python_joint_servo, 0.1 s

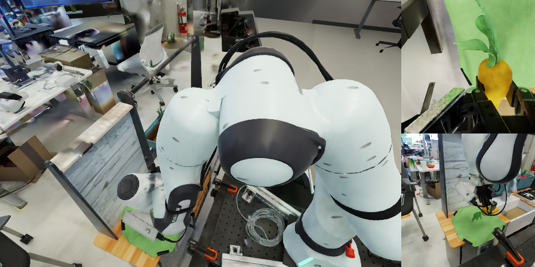R joints 28 36 -16 -127 -22 155 129, 500 55 125, -3 -33 -94, 100 -6 -1, 27. Camera 218 343 911, 30 -66 -69, -91 -41 0
arm.servo_j([0.492, 0.636, -0.283, -2.214, -0.379, 2.702, 2.246])
arm.gripper.move(0.027)

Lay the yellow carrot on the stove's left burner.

arm.servo_j([0.444, 0.578, -0.332, -2.298, -0.449, 2.770, 2.153])
arm.gripper.move(0.000)
